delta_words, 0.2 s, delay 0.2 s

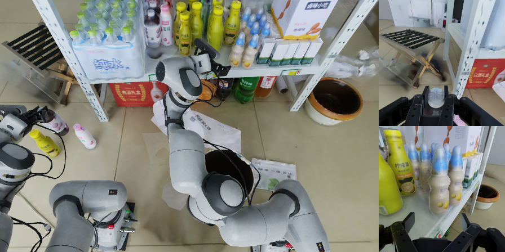R 165 708 774, 74 37 56, 61 0 -79, 86. L -605 782 555, 7 44 89, 100 -6 -5, 32. Camera 1138, 2 85 52, 100 -2 0

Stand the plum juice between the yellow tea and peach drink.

R right 3 down 3 tipaway 0 open 1 L left 14 up 13 away 2 ccw 1 tipleft 4 close 32
